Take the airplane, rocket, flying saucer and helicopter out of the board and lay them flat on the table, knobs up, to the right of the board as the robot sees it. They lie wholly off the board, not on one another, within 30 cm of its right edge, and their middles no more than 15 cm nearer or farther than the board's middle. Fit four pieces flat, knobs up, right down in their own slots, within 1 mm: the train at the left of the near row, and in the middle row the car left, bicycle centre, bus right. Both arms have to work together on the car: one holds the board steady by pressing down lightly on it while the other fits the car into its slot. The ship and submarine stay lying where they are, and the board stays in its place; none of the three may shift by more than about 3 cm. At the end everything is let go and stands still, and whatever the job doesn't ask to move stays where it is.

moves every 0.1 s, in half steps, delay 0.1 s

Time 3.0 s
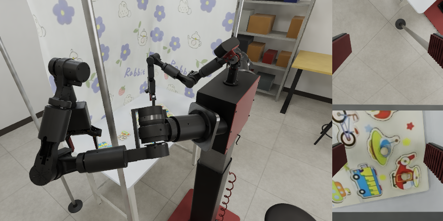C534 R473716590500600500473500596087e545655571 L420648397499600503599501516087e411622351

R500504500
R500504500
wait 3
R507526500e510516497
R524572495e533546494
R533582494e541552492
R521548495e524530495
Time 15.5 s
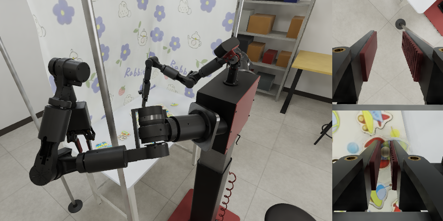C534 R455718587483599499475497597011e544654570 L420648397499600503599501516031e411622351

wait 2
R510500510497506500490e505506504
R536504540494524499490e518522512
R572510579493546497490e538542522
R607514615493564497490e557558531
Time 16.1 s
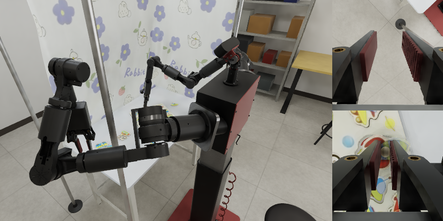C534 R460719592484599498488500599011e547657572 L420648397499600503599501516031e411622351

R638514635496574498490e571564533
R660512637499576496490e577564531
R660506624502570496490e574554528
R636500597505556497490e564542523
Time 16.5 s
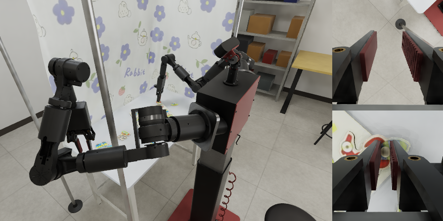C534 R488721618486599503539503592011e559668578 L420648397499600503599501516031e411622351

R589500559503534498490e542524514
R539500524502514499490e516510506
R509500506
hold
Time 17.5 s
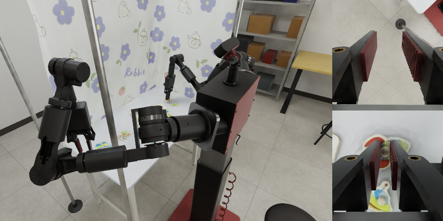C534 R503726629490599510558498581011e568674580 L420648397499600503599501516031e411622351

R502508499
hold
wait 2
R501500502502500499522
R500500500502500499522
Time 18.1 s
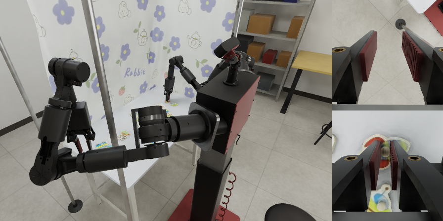C534 R503728629491599510558497582011e569675579 L420648397499600503599501516031e411622351

R500502500500500500520
R499500498500500500506
hold
hold
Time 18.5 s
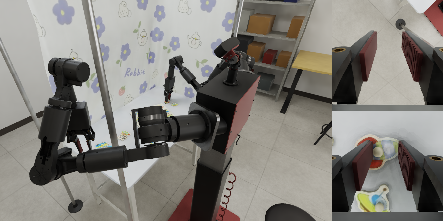C534 R503728630491599511558496581031e569675579 L420648397499600503599501516031e411622351

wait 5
R496484505e495494506
R486450515503500505500e486484515
R483440517505500507500e483482514
R490466510e490490507
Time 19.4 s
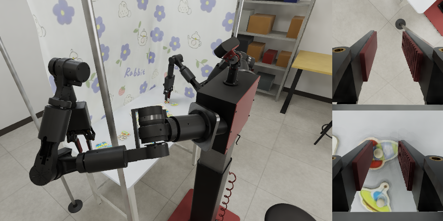C534 R502723630490599512558496582031e568674580 L420648397499600503599501516031e411622351

R498490504
hold
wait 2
R481502491500498500500e492496496
R436510465498492504500e473486487
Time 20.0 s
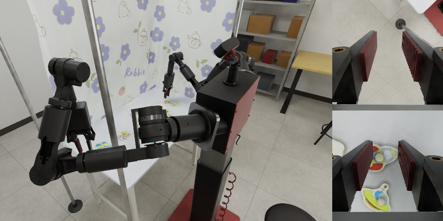C534 R501720631489599513558496582031e565672580 L420648397499600503599501516031e411622351

R376514427495484506500e450472475
R334514388494476509500e429456462
R314508360497472510500e422444453
R318502342499470508500e421434448
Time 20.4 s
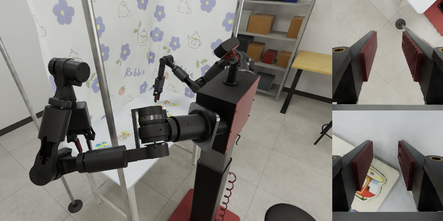C534 R475723615483598509548500588031e556666575 L420648397499600503599501516031e411622351

R337496341503470508500e427430449
R367492359505474507500e440436454
R404492390506480505500e456446463
R445492434505488504500e475468476
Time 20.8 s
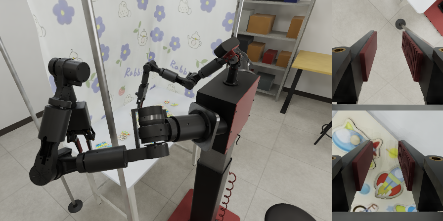C534 R444723585477597506530501595031e543654566 L420648397499600503599501516031e411622351

R480496472e490488490
R497500495
hold
hold
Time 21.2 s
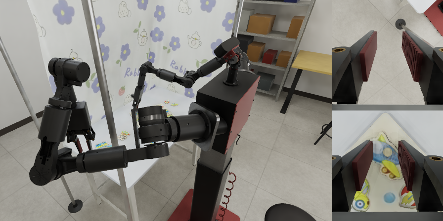C534 R439722578475597507526500596031e540650563 L420648397499600503599501516031e411622351

hold
R500510500e503504500
R501530502e507510500
R502534503e507512500
R504520502e504508499
R501506502
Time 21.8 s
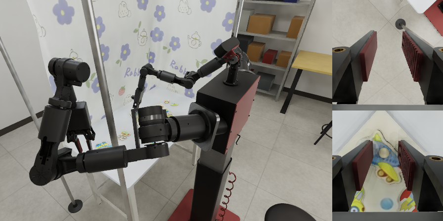C534 R439726580475597507527500596031e541651563 L420648397499600503599501516031e411622351

hold
hold
hold
R499500498500500500475
R500500500500500500475
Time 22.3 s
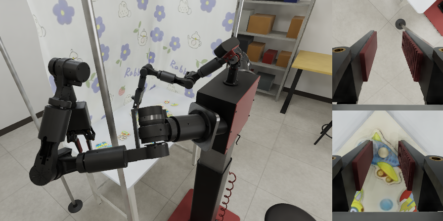C534 R439727580475597507527500596027e541651563 L420648397499600503599501516031e411622351

R502500499500500500484
hold
hold
hold
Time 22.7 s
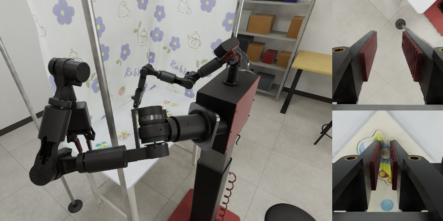C534 R439727580475596507527500596011e541651563 L420648397499600503599501516031e411622351

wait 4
R488468504501500504490e495492503
R468408511503500510490e487476507
R467392512503500510490e483470507
R479436508502500506490e490480503
R495482503
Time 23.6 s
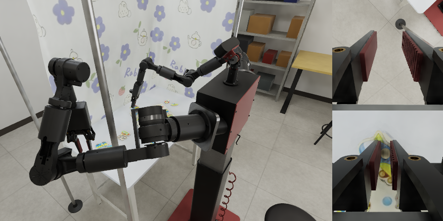C534 R435712581470595508527500596011e539648564 L420648397499600503599501516031e411622351

hold
hold
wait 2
R507504510498506501490e504508502
R532512538494522499490e516524508
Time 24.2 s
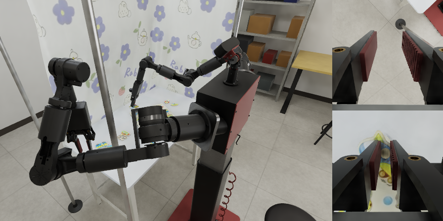C534 R435711581470595508527500596011e539648564 L420648397499600503599501516031e411622351

R569522576492542496490e529542516
R608530612491560494490e543558526
R646536639491574494490e559572531
R682536655493584493490e572578532
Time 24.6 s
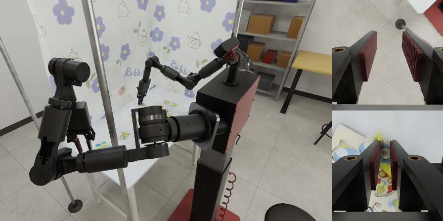C534 R451716598476596512559505581011e546657568 L420648397499600503599501516031e411622351

R710532655495592493490e579574532
R724524644500592493490e584568531
R723512623504586492490e581560528
R701502595507576493490e575548522
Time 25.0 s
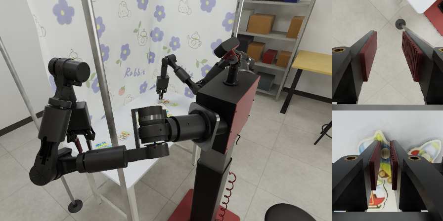C534 R494721628491598520596503527011e561671574 L420648397499600503599501516031e411622351

R658496566508558494490e560536516
R598496538506534498490e539522509
R539498514503512500490e518510502
R508500501
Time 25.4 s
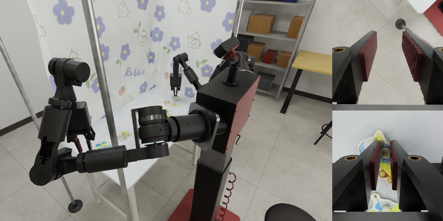C534 R522721640503597526600500491011e571678577 L420648397499600503599501516031e411622351

hold
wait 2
R498516501e504504495
R500546500e514512485
R500554497e516516481
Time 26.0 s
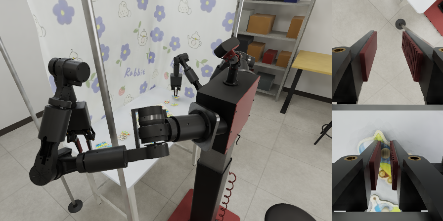C534 R522723641502596526600500491011e572678576 L420648397499600503599501516031e411622351

R502530496e509508489
R500508497
hold
hold
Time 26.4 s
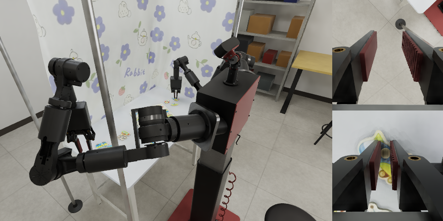C534 R522727641502596526600500491011e574680574 L420648397499600503599501516031e411622351

hold
R499502498500500500522
R500502500500500500522
R502502499500500500520
R502502499499500498506
hold
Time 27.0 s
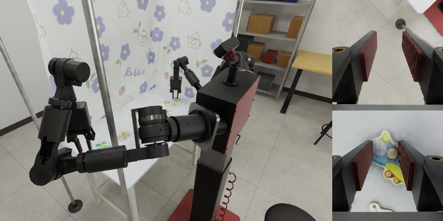C534 R521727640501596527600501491031e574680574 L420648397499600503599501516031e411622351

hold
hold
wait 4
R497486502501500502500e498498501
R490462510503500505500e491492511
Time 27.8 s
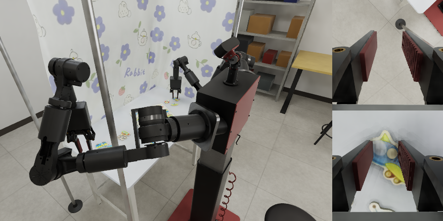C534 R521727640502597526600500491031e573680574 L420648397499600503599501516031e411622351

R488454514505500504500e488490514
R493472510e491492509
R498492504
hold
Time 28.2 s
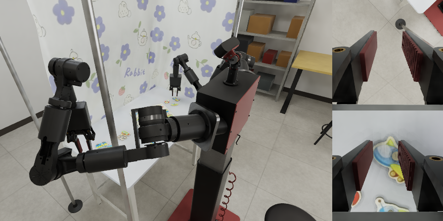C534 R520722641500596527600502491031e572678576 L420648397499600503599501516031e411622351

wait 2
R473502480497494502500e490496497
R414508424488480501500e466482487
R357508362482464498500e439466477
R341502326482454496500e427456471
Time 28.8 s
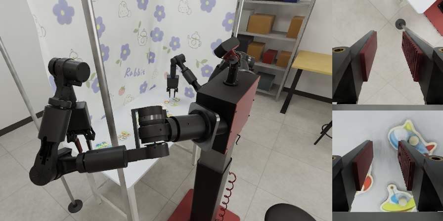C534 R509723632498597523600502500031e568676574 L420648397499600503599501516031e411622351

R369494335487458495500e436458472
R420492388492472496500e459470480
R466496453497488500500e481486491
R493498490
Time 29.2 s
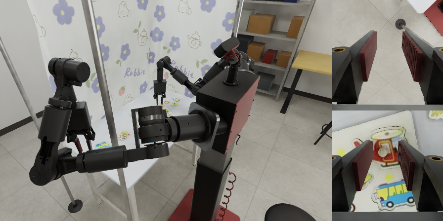C534 R486722604496599514597500525031e557669570 L420648397499600503599501516031e411622351

hold
hold
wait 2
R498510501e500500500
R497528500e505504497
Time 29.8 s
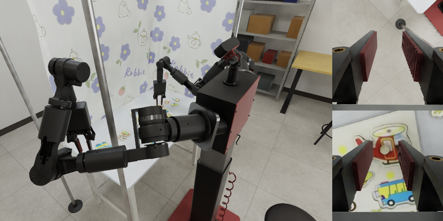C534 R486723604496599514597500525031e557669569 L420648397499600503599501516031e411622351

R496532498e507506495
R499520498e502502496
R502506499
hold
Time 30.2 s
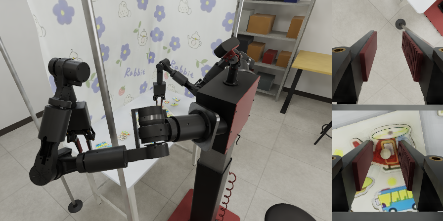C534 R486727604496599514597500524031e558670569 L420648397499600503599501516031e411622351

hold
hold
R500500500499498498476
R500500500499500498476
R499500498500500500484
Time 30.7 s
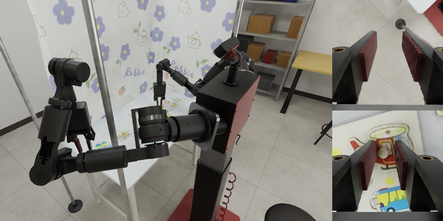C534 R486727604497599514597500525017e558670569 L420648397499600503599501516031e411622351

hold
hold
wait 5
R493482505501500502490e495494503
R483448510503500505490e484484509
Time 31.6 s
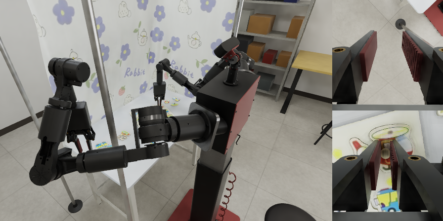C534 R486727604497599514597500525011e557670569 L420648397499600503599501516031e411622351

R478440511505500507490e483480510
R486464508e489488505
R497490502
hold
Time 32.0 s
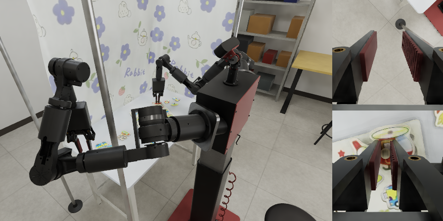C534 R482718605493599516597503525011e555667570 L420648397499600503599501516031e411622351

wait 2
R523502511497510500490e508508504
R582508542493538500490e533528508
R657516575492572499490e564550513
R719520589492592496490e586562517
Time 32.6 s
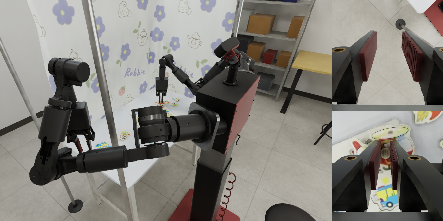C534 R494719610496599513600503506011e560671571 L420648397499600503599501516031e411622351

R741512583498596494490e596560517
R719502562503584493490e588548513
R648498534504554495490e562530507
R564498513503522498490e528512502
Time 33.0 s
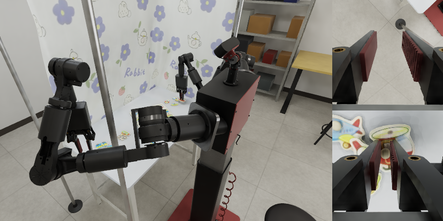C534 R538721624508599511584499446011e576681574 L420648397499600503599501516031e411622351

R513500505
hold
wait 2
R500516500e506506491
R500544500e515514477
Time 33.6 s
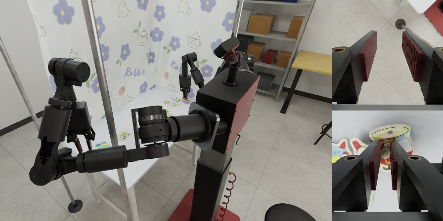C534 R542721626509599512581500441011e579683574 L420648397499600503599501516031e411622351

R500552497e519516474
R501530494e511510485
R500508497
hold
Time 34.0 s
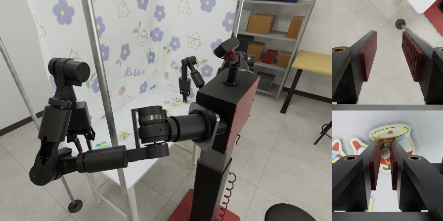C534 R542728626508599512581500441011e581684571 L420648397499600503599501516031e411622351

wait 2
R502502499498500501522
R502502499498500501522
R499502498500500500520
R500502497500500500506
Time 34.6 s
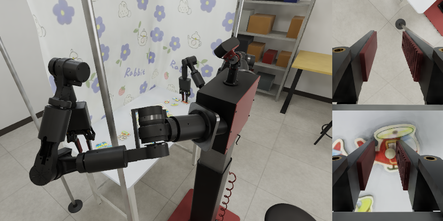C534 R542728626507599512581501442028e581684571 L420648397499600503599501516031e411622351

hold
hold
hold
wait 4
R490466514504500502500e488490518
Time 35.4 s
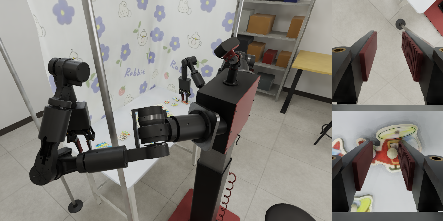C534 R542728626507599512581501442031e581684572 L420648397499600503599501516031e411622351

R475400540512500506500e466470549
R471382545514500510500e461464555
R483434527509500506500e479478530
R496482508
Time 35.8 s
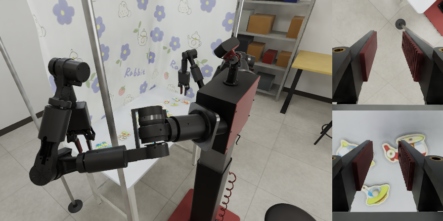C534 R538712632503598518581508442031e576680578 L420648397499600503599501516031e411622351

hold
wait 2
L501508502498498497500e501504502
L507530503492490486500e502516503
L514562502482480471500e508532504
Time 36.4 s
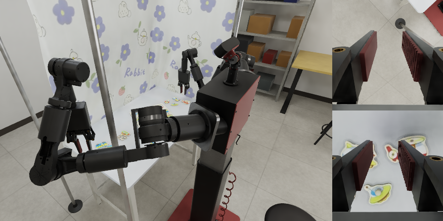C534 R538711632503598518581508442031e576679579 L420649397501600502598499518031e411623351

L523596498470470458500e512550506
L537630486458460451500e520566503
L554662466445454448500e532582497
L577690435433450447500e545592487
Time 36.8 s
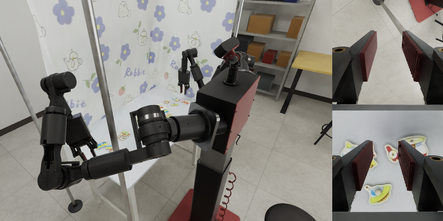C534 R538711632503598518581508442031e576679579 L425670395532593483587479544031e415634351

L604704398421448451500e562598477
L636704353410450456500e580600465
L670686312402456462500e595596454
L700650278398466465500e609586446
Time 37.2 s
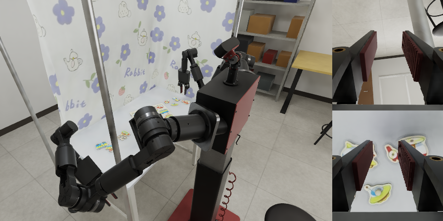C534 R538711632503598518581508442031e576679579 L447711372569558457557494582031e427652347

L628576359440484479500e569548465
L635544352442492480500e573538465
L681532296422494480500e601542452
L716502266414498476500e621538443
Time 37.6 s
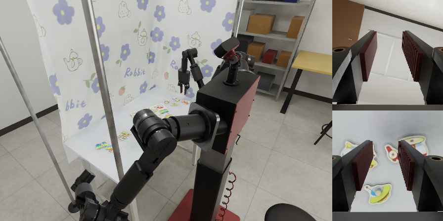C534 R538711632503598518581508442031e576679579 L479729336582519446547531582031e445664338

L693464292426504476500e613524448
L658446333442508480500e597514460
L617446379458508486500e574506469
L568462429476504490500e544502483
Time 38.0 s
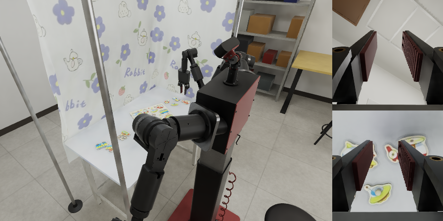C534 R538711632503598518581508442031e576679579 L514723297580480444556559558031e465669329

L527482473491502494500e517500493
L507496495
hold
hold
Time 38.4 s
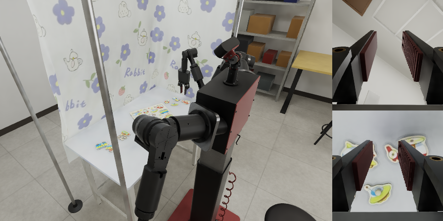C534 R538711632503598518581508442031e576679579 L520719291578473444559561553031e470669327

hold
L511504519505500497500e506506505
L539510571519504482500e523528528
L570512635538510463500e546554561
L592502683554518449500e568570591
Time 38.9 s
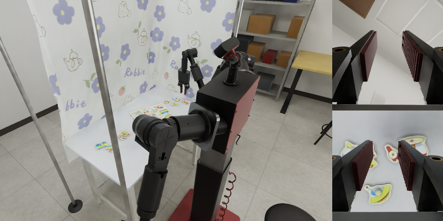C534 R538711632503598518581508442031e576679579 L526721301575471440565551557031e474673332

L600480701566526441500e583572613
L595458698572530439500e591562627
L581442675572534443500e589546628
L561438641567534452500e582528618
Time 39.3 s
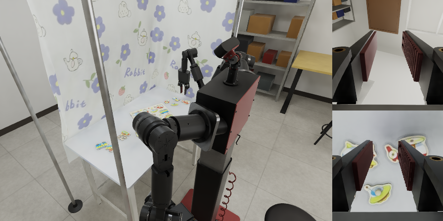C534 R538711632503598518581508442031e576679579 L544715339550479416585494552031e489686353

L541448601554528462500e568514594
L523466560534518476500e542504559
L510486525515508490500e517502524
L502498506
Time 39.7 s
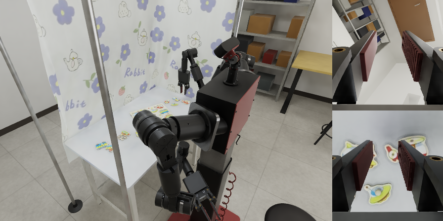C534 R538711632503598518581508442031e576679579 L553706358532499405586460530031e501689370

hold
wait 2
L489514515509500506500e494502509
L463552561534500523500e476506539
L428590630565500542500e456508576
